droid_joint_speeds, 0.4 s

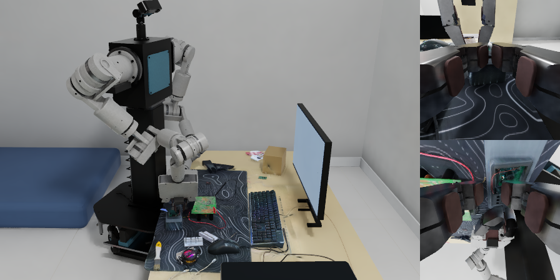R joints 127 -114 -43 -86 156 -128 -148, 278 -242 54, -23 52 -82, -92 -39 2, 40. L joints -70 -89 134 -76 -113 34 135, 222 -194 58, 24 -97 -8, -97 -24 -3, 20. Camera 940 -1678 962, -32 88 -34, 94 34 0

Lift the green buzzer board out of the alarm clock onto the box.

[0.01, 0.01, 0.00, 0.01, 0.00, -0.01, 0.00, 0.60, 0.00, 0.00, 0.00, 0.00, 0.00, 0.00, 0.00, 0.80]
